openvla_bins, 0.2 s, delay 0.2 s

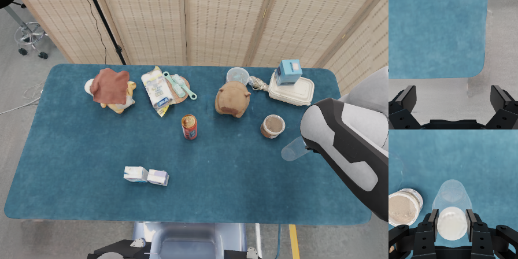R 364 35 653, 0 37 93, -3 93 -37, 31. L -651 156 582, 0 38 93, -3 93 -38, 85. Camera 833, 0 -37 -93

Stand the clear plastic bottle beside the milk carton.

86 128 128 128 128 128 1 128 128 128 128 128 128 255
